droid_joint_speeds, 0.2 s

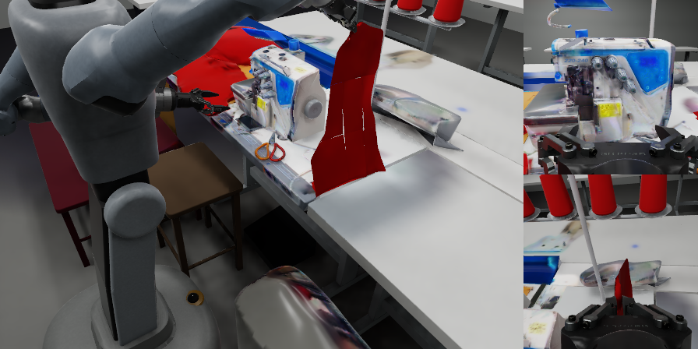R joints 82 44 -100 109 150 -18 38, 613 -135 436, 76 21 -61, 17 -98 -13, 9. L joints 99 -71 -31 -129 -17 11 -5, 419 220 134, 96 -11 -25, -12 -99 0, 103. Camera -109 -857 751, 42 67 -61, 85 -53 0

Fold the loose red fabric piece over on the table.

[-0.39, 0.13, 0.37, -0.07, -0.06, 0.06, 0.08, 1.00, 0.00, 0.03, 0.01, 0.00, -0.01, 0.00, -0.01, 0.00]
